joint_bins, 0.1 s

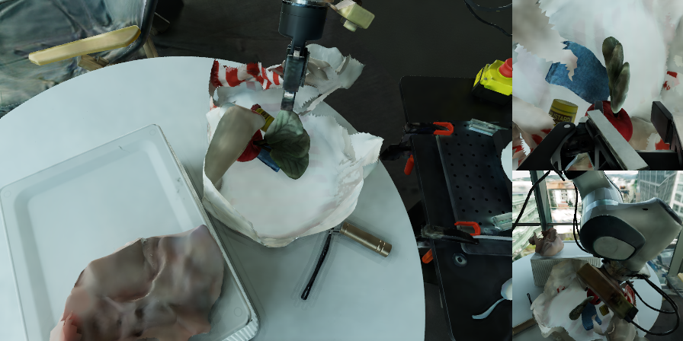R joints 1 15 -20 -132 48 129 -50, 494 -57 135, 8 51 -85, 7 85 52, 52. Camera 518 345 621, 4 -46 -89, -100 -9 0

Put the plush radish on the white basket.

128 132 130 129 132 131 126 150
